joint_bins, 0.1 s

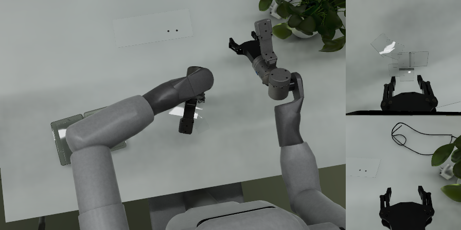R joints 8 7 -2 -86 4 40 8, 574 -217 114, 81 13 -58, 14 -99 -2, 72. L joints -75 7 110 -68 29 -38 -57, 404 -12 51, 0 0 -100, 31 95 0, 59. Camera 220 83 1131, 13 -2 -99, -16 -99 0

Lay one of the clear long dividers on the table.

128 128 128 128 128 128 128 255 130 127 129 132 131 127 132 206
